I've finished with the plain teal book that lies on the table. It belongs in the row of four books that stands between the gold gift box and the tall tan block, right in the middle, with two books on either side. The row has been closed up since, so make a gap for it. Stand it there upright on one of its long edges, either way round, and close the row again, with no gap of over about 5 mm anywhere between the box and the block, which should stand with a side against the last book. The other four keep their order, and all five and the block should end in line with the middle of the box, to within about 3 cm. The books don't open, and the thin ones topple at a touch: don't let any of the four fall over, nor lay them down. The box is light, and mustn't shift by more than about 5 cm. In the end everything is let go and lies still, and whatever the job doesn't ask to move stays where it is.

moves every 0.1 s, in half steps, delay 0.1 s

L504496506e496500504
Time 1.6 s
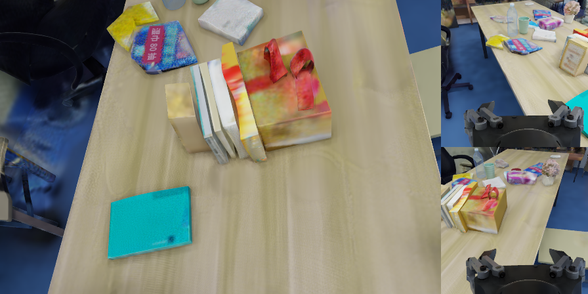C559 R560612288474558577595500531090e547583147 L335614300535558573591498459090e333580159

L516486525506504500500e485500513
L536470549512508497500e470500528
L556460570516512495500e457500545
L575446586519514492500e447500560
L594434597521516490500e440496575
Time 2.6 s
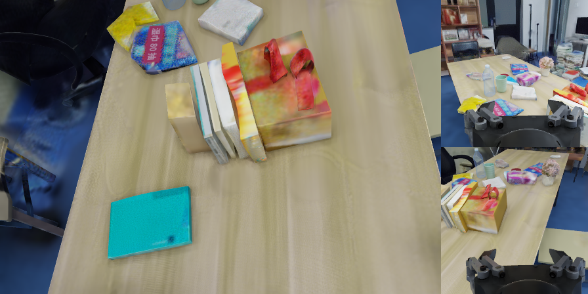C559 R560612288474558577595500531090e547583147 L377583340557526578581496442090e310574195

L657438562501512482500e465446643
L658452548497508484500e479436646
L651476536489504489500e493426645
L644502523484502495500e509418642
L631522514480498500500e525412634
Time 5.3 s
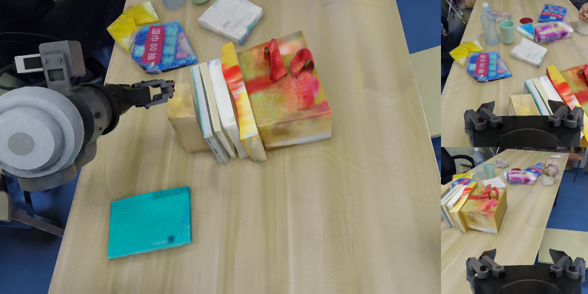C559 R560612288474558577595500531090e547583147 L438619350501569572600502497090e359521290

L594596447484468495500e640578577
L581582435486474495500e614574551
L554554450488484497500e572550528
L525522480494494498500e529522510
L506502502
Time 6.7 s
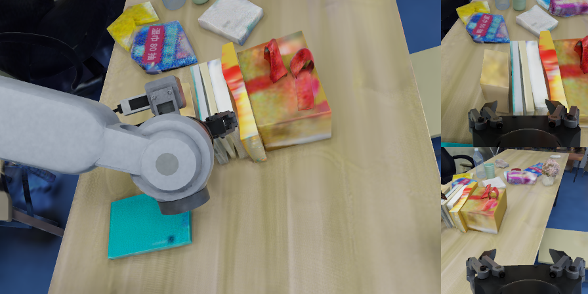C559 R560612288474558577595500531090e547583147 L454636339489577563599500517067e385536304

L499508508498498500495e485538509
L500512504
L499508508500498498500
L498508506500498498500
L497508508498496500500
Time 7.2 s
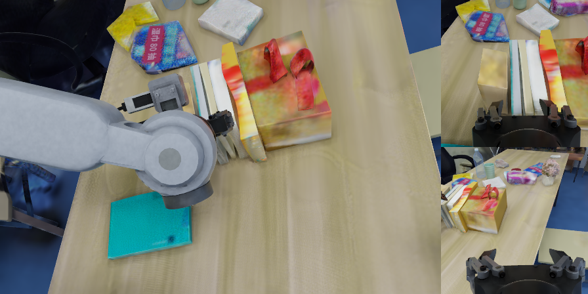C559 R560612288474558577595500531090e547583147 L454638340489577563598499518063e383540306

L495508508
L496508506e496520504
L498508502e494518504
L498508500
L498508502
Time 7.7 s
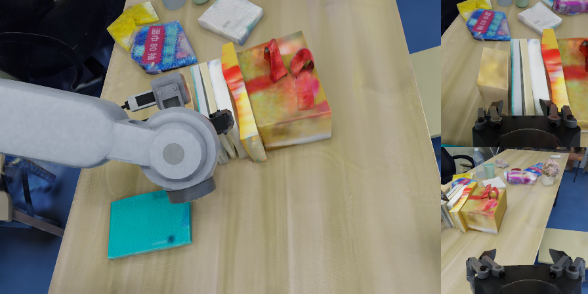C559 R560612288474558577595500531090e547583147 L454640341488578562598500519063e383543306

L498510502
L498512500
L498508500
L498508500
L498510502
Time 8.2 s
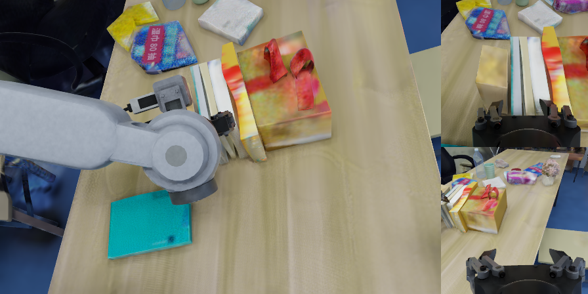C559 R560612288474558577595500531090e547583147 L454641342488578562598499519063e383544306

L498510500
L498510500
L498512500
L500500500
L500500500500500500500
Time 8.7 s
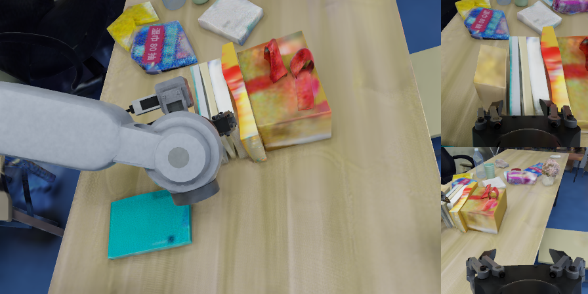C559 R560612288474558577595500531090e547583147 L454642342489577562598499519063e383545306

L500500500
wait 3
L496498498
L492498497
L488498499498498502500
L490498499
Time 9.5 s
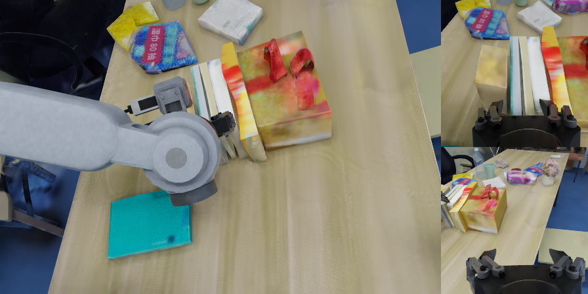C559 R560612288474558577595500531090e547583147 L453642341488578562598499519063e382544306

L490498501
L488498501
L488498499
L490500499
L490500499
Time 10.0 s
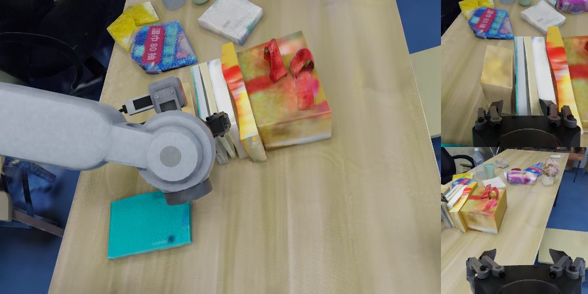C559 R560612288474558577595500531090e547583147 L451642341488578562598500520063e381544306

L488500499
L486500499
L486500499
L488500499
L492504499
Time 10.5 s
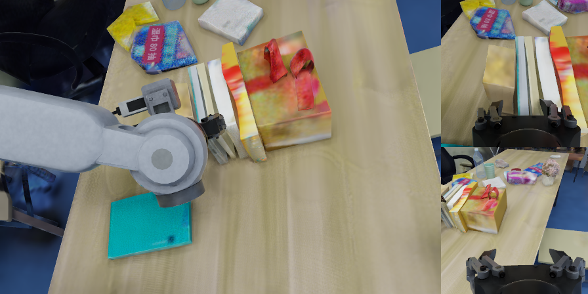C559 R560612288474558577595500531090e547583147 L449641341488578562598500520063e379544306

L494508500
L494512500
L494514500
L494514500
L494512502
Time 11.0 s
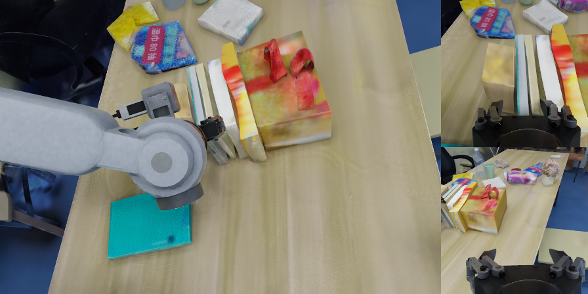C559 R560612288474558577595500531090e547583147 L449643341488578562598500519063e379544306

L496512502
L496512502
L496512500
L496512500
L496514500
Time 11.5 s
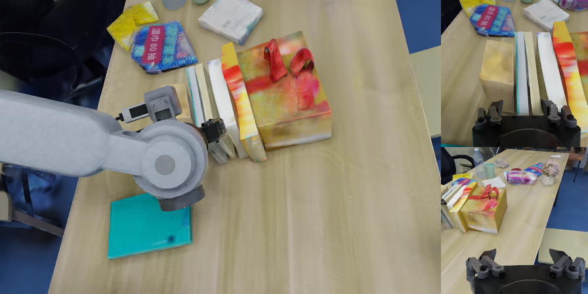C559 R560612288474558577595500531090e547583147 L449646341488578562598500519063e379546306

L494514500
L494514500
L494512502
L496512502
L496512502
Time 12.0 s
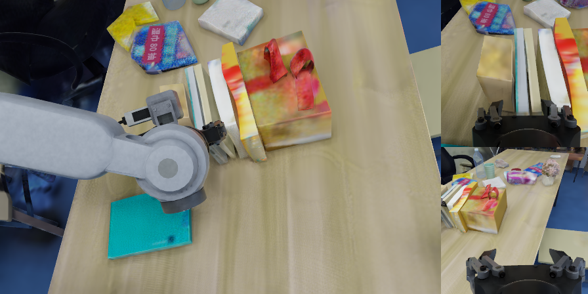C559 R560612288474558577595500531090e547583147 L448648341488578562598500520063e379547306

L496514500
L494514500
L494512500
L494512500
L496512502
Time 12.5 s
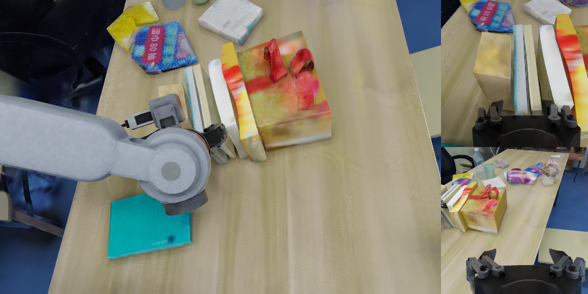C559 R560612288474558577595500531090e547583147 L448651342488578562598500519063e379549307

L496514502
L496514500
L496508500
L496504500
L496504500
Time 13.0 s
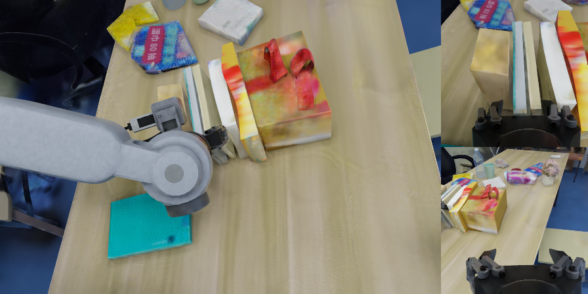C559 R560612288474558577595500531090e547583147 L448653342488578562598500520063e380550307

L496504500
L496502500
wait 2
L498502500500500500460
L498502500500500500460
L498500500500500500460
L494502498498500502463
L496502498498500500465
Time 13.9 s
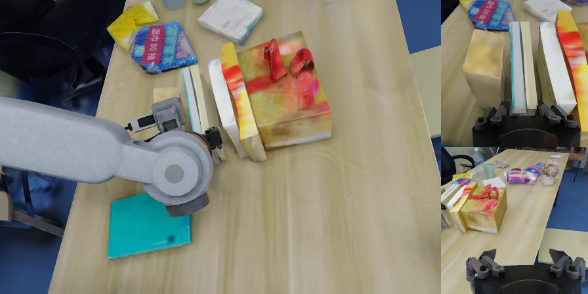C559 R560612288474558577595500531090e547583147 L448653342488577562598500519037e380550307

L496502498500500500465
L498502498500498500464
L486502497
L473500494
L465500493
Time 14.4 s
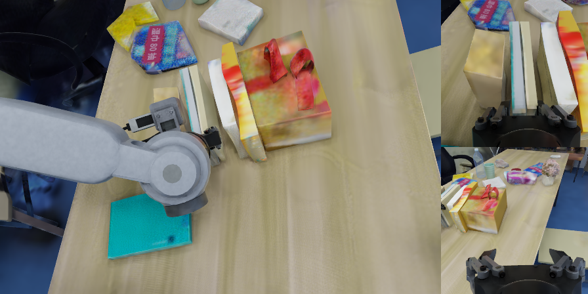C559 R560612288474558577595500531090e547583147 L446653342488578562598499520037e378549306

L467500493
L467500493
L467500493
L480500496
L486500497
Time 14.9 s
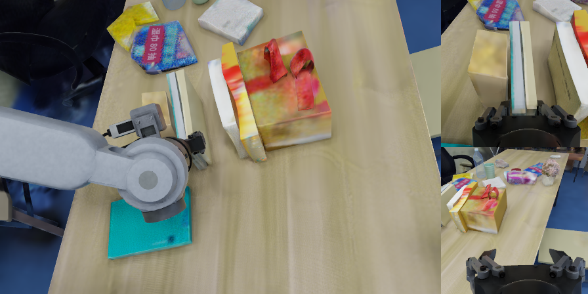C559 R560612288474558577595500531090e547583147 L439653340488578562598499520037e372548305

L486500497
L488500497
L494500498
L496500498500500500517
L496500498500500500517
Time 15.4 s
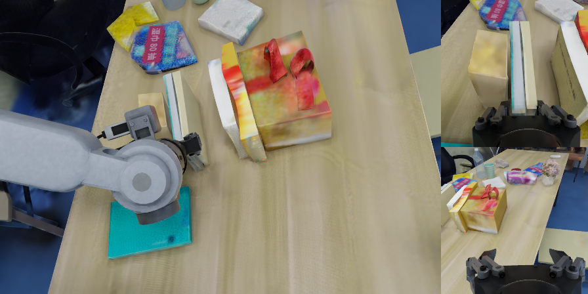C559 R560612288474558577595500531090e547583147 L438653340488578562598499520038e370548305

L496500498500500500515
L504498502
L504496502
L504496502
L504498502
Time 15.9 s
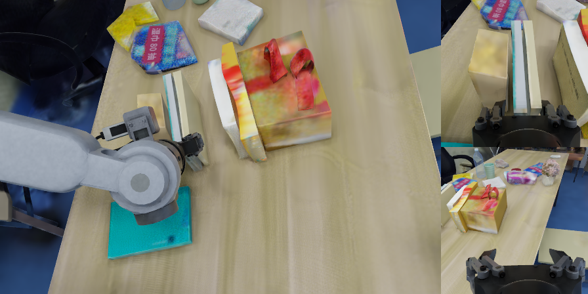C559 R560612288474558577595500531090e547583147 L437653340488578562598500520053e370546304

hold
L508462473
L514426445
L518420444
L517434457e513446489
L511454467496518504517e493452485
L510464475492534507517
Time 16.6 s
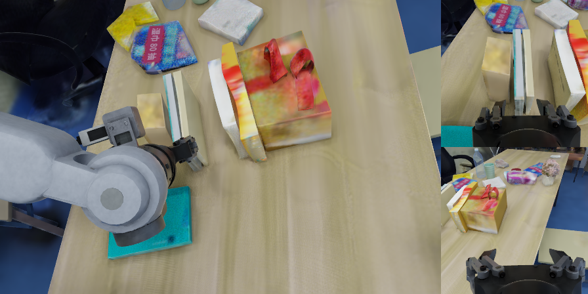C559 R560612288474558577595500531090e547583147 L440637328490578561599501515059e369537302

L502474476490536507512
L504472476490534507500
L506472473489536507500e460466471
L506470475490536507500e457466469
L499482488496520504500
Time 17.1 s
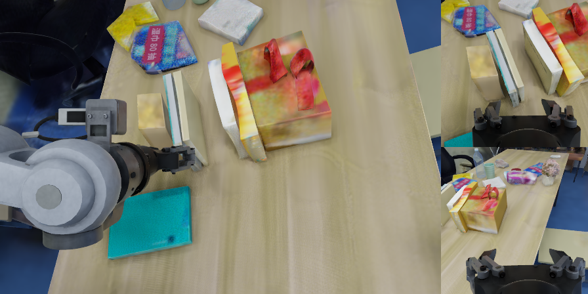C559 R560612288474558577595500531090e547583147 L441630322504584554598508481070e360530296

L500494496
hold
hold
L506502502e504500502
L519504509502510498500e506498502
L539508517504520496500e510496503
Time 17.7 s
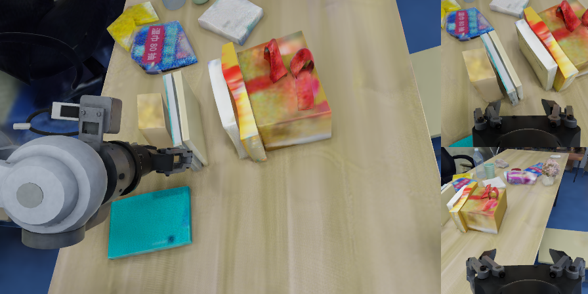C559 R560612288474558577595500531090e547583147 L443629322508584554597507475070e358528295

L548516522506526498500e514494505
L558522524508534497500e521492506
L562530517506542498500e522490504
L559540507502546500500e524490504
L550548494500548506500e529490506
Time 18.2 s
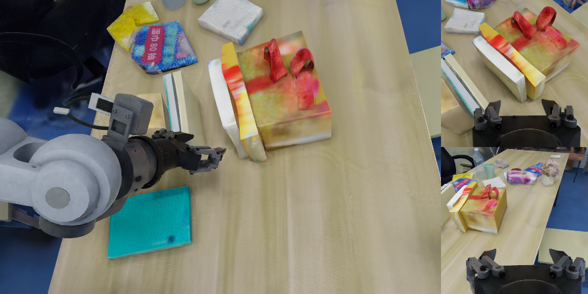C559 R560612288474558577595500531090e547583147 L460635325531580551582505443070e362526296

L537558481499552510500e531490506
L520570470493554515500e531490506
L491578465489552519500e528490504
L469578460488548523500e528488504
L445578458486542527500e530490504
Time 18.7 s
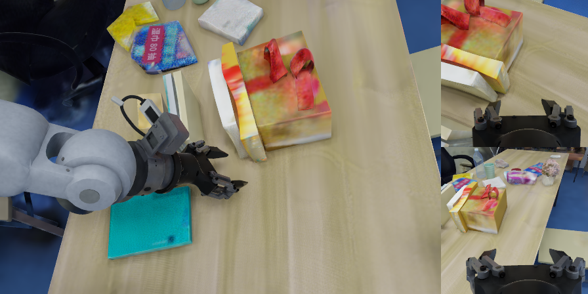C559 R560612288474558577595500531090e547583147 L464652315540588526543507410070e369523297

L431574461486538529500e528490504
L419564466486532529500e526492502
L418552472486526527500e522492502
L424540482490520525500e518494501
L439528491493514519500e514496501
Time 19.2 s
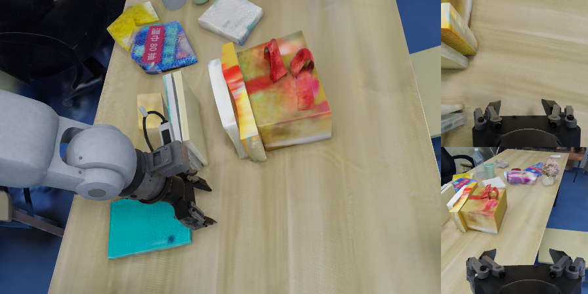C559 R560612288474558577595500531090e547583147 L446667305522597504514501401070e375521297

L464516497495508510500e508498501
L482506503498502506500e504500500
L494502504
hold
hold
